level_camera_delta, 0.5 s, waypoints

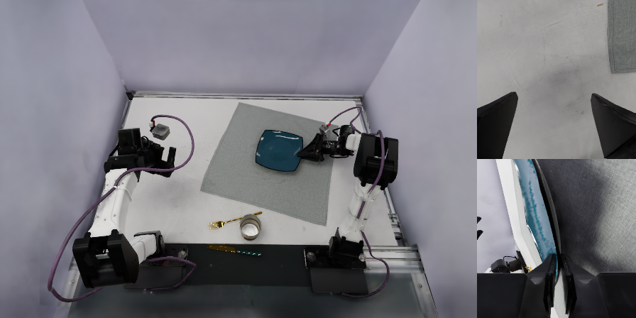R 271 930 586, -84 44 32, 45 89 -4, 4. L -263 804 463, 23 75 62, 94 -2 -33, 82. Camera 962, 1 86 52, 100 -1 0

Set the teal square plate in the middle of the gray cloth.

R495509485489499506496 L500500500
